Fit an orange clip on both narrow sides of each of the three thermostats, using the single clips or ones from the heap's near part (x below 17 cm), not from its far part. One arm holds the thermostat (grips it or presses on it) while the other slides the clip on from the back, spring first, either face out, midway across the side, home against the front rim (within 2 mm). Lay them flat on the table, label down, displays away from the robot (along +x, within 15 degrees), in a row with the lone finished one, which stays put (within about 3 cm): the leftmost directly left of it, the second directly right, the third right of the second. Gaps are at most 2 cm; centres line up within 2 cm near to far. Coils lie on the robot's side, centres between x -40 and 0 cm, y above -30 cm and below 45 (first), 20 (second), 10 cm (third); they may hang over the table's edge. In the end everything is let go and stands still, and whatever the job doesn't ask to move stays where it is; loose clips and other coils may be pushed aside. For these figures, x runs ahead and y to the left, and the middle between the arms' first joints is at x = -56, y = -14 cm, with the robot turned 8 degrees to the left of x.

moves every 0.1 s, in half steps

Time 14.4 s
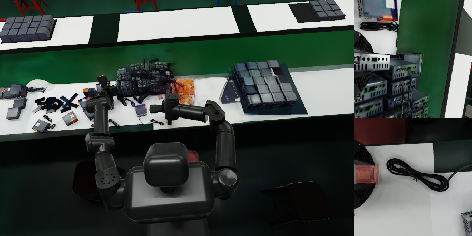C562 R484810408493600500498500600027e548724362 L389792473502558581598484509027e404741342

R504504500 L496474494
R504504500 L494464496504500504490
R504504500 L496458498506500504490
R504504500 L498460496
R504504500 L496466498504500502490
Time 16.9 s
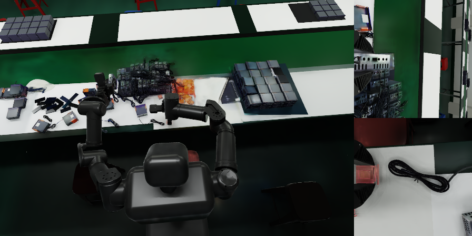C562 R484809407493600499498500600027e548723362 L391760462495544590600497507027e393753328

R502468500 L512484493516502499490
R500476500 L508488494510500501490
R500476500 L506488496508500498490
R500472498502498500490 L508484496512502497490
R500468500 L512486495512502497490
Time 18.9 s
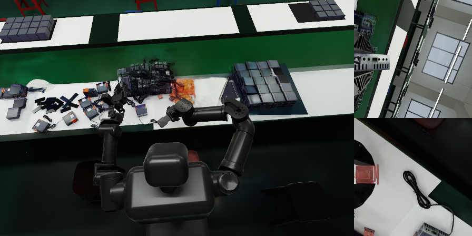C562 R487793408480593530435465567027e573708358 L411759453505499600593464495027e405776307

R506486504521468491490 L525486487511500483490
R506488504521468491490 L525486487511500483490
R504488504519468491490 L523486487509500480490
R504486504519470489490 L523486489509500480490e509508490
R504484506521470489490 L523484489509500480490e503504490
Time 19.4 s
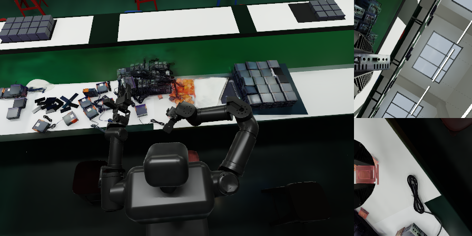C562 R488790409477589540416461539027e576703357 L417758450504491600585448492027e412780305

R502486504519468487490 L525492487505502482490
R506486504519470487490 L527494487503502480490
R502482506521470487490 L527486487503500480490
R502484504521470485490 L523484487503498480490
R500482506521470485490 L523484487503498478490e496500494
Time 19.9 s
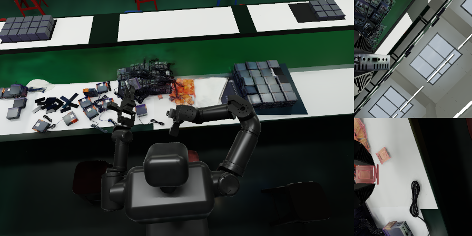C562 R488787410475584548406468508027e576696355 L424758447502490599574433492027e417782302

R498484504521470483490 L523486489501500478490e486498495
R498482504521472483490 L529488490501502482490
R498482502519470483490 L529486488501500480490
R498480504521470483490 L527488487497500480490
R498480508521472483490 L525486487497500480490e490498497
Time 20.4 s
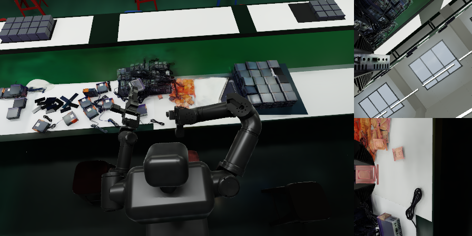C562 R488783410473580554404481481027e575690354 L430759445500493600561421494027e419783301

R494482504521472481490 L525484487497500480490e482496501
R494478506523472481490 L529484488495502482490
R494478504521472481490 L531482488495502480490
R496480506521472481490 L529484488495500480490
R494478506521472481490 L527488487491500479490e492496508
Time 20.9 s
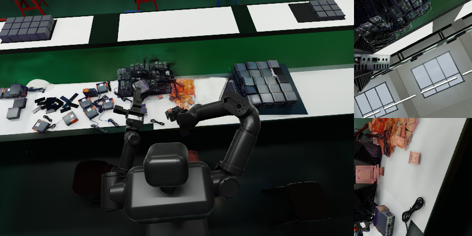C562 R487778411471574561412504453027e571683353 L437759442499502600542409502027e421784300

R494478506521474479490 L525486487491500479490e479492511
R490476505521474479490 L527480489493500482490
R490476505521472479490 L531482490491500481490
R490474507521472479490 L527482489489500481490e497494516
R490474507521474479490 L525480489489500479490e487490519
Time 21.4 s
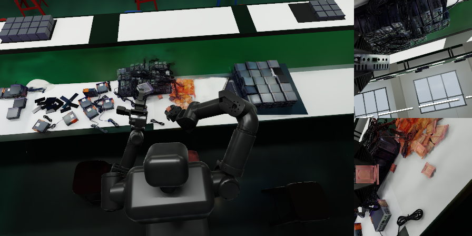C562 R485773412469569566428528437027e566676351 L443759439500515599524404515027e420783303

R488474507521474479490 L527478489489500481490
R488474507521474479490 L529480488489502483490
R488474507521474479490e486484493 L527482489487500481490e499490524
R486474507521472479490e488486493 L525482489485498481490e492486532
R479470509519472479490 L529478490487500485490
